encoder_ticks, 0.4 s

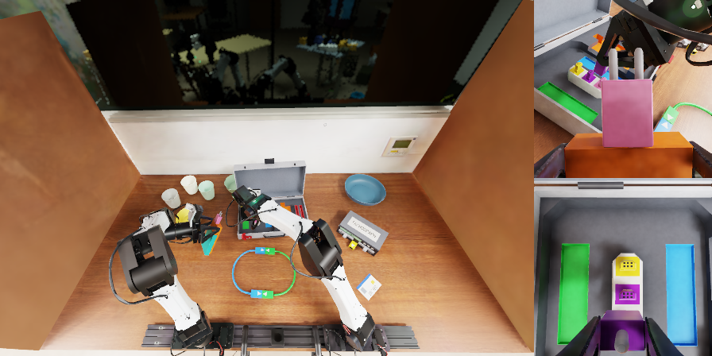R joints 44 131 113 -46 20 35, 432 94 98, 52 5 -86, 9 -100 0, 24. L joints 27 106 69 -65 71 82, 338 247 155, 37 -87 -32, -81 -47 36, 64. Camera -75 20 878, 68 2 -74, 1 -100 -2
2549,3540,3336,1521,2270,2441,24,2356,3259,2838,1304,2852,2985,64

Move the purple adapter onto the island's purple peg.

2549,3514,3332,1521,2273,2440,0,2356,3259,2838,1304,2852,2985,23
